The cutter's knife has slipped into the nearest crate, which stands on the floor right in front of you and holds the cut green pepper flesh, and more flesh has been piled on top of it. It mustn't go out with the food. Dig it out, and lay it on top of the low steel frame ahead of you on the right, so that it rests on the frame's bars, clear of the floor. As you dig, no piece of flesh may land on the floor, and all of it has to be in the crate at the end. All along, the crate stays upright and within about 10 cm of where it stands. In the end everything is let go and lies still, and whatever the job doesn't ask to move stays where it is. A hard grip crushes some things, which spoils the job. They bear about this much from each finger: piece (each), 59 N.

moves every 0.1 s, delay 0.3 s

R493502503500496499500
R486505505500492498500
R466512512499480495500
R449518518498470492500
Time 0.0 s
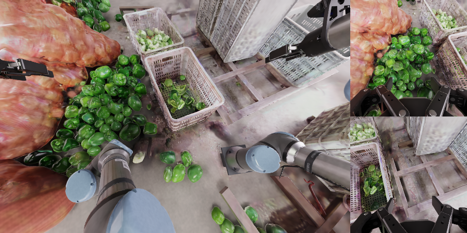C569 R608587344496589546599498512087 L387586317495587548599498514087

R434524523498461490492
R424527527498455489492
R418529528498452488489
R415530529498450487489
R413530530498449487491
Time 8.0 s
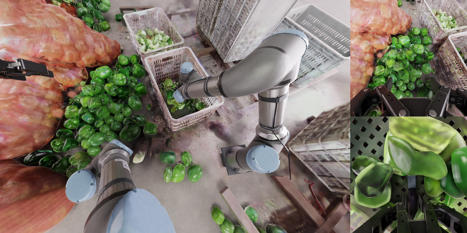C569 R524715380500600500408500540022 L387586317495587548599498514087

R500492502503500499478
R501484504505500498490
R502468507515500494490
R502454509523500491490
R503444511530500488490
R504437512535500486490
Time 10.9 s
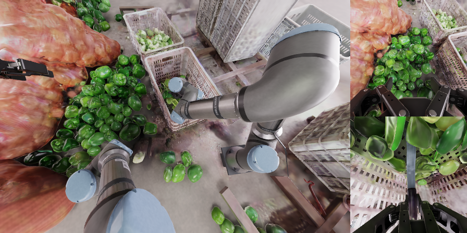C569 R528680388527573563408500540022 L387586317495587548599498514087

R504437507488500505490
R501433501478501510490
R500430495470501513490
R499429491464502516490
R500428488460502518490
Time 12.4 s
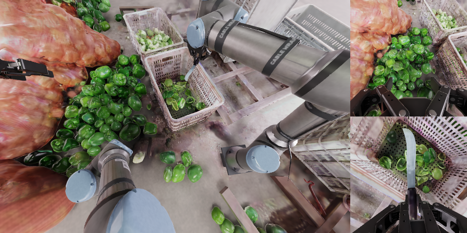C569 R544633391501600501415500553022 L387586317495587548599498514087

R592499531500518500490
R592499531500518500490
R592501531500518500490
R592503531500518500490
R592509531500519500490
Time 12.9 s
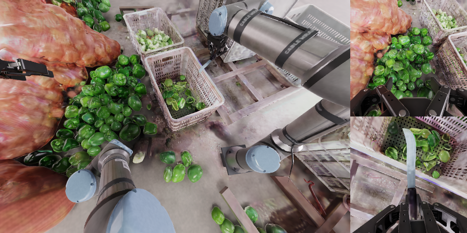C569 R571631400500600500427500568022 L387586317495587548599498514087

R591514531500520500490
R584530529499520500490
R577544527499519500490
R561563521499516500490
R547576516500513500490
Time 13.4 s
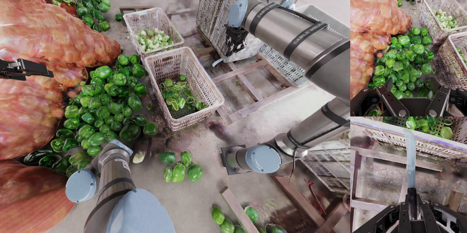C569 R599633409500600501442499581022 L387586317495587548599498514087

R530588510500510500490
R518594505500509500490
R510591502499508500490
R505587500499507500490
R503573499499505500490
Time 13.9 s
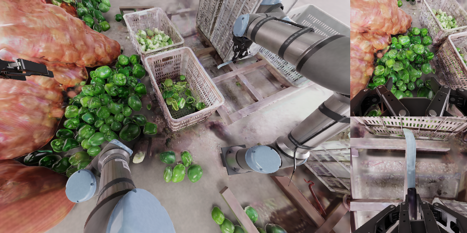C569 R614656414500600501455499589022 L387586317495587548599498514087

R502561499499504500490
R501549499
R501541499
R501536499
R501534499
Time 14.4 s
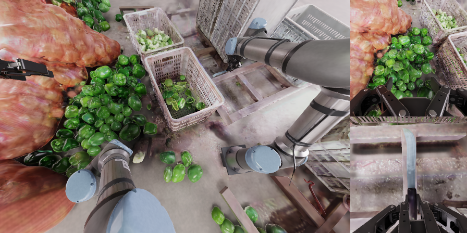C569 R615675414500600500459500591022 L387586317495587548599498514087

R501530499
R501527499
R501520499
R501514499
R501510499
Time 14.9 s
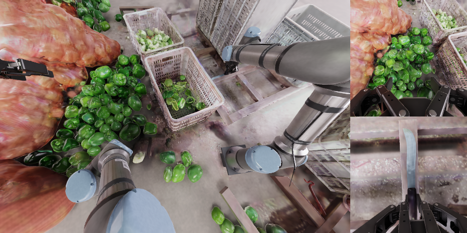C569 R615684414500600500460500592022 L387586317495587548599498514087

R500507499
R500505499
R500503499
hold
hold
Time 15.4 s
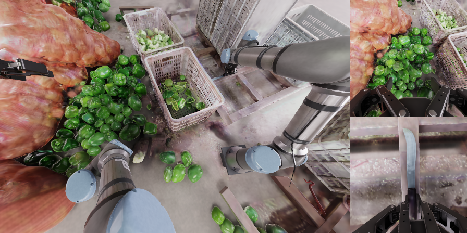C569 R615687414500600500460500592022 L387586317495587548599498514087

hold
hold
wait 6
R500498501501500500520
R500498501501500500520
R500498501501500500520
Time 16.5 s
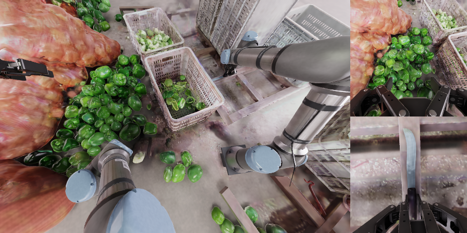C569 R615688414500600499460500592022 L387586317495587548599498514087

R500499501500500500520
R500490500500500500519
R500481500
R500459500500500500509
R500440500500500500509
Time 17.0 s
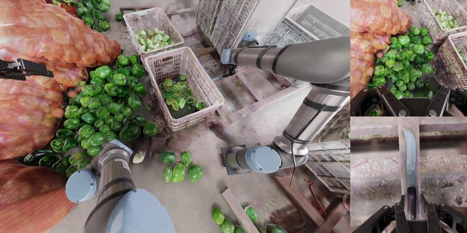C569 R615687414500600500460500592042 L387586317495587548599498514087

R500427500500500500513
R500420499500500500512
R500427499500500500511
R501437499500500500509
R501454499500500500505
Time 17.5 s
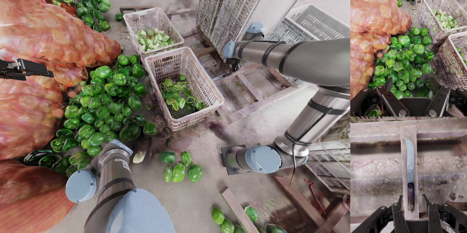C569 R615672414500600500460500592051 L387586317495587548599498514087

R500469500
R500482500
R500490500
R500495500
R500498500
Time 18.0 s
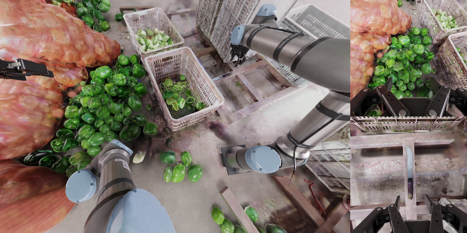C569 R615656414500600500460500592059 L387586317495587548599498514087

hold
hold
hold
hold
hold
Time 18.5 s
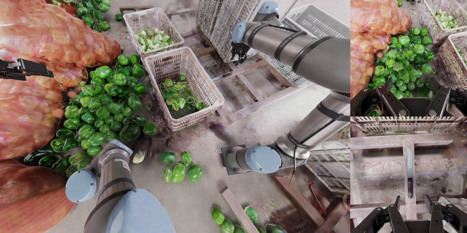C569 R615655414500600500460500592059 L387586317495587548599498514087

hold
hold
hold
hold
hold
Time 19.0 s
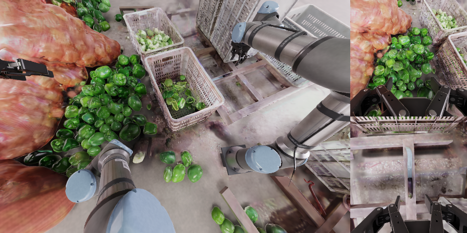C569 R615655414500600500460500592059 L387586317495587548599498514087

hold
hold
hold
hold
hold
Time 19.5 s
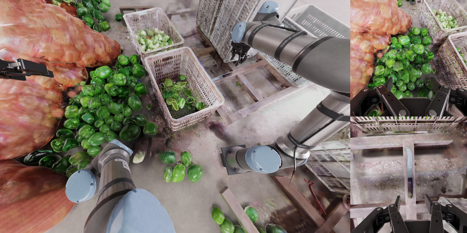C569 R615655414500600500460500592059 L387586317495587548599498514087

done
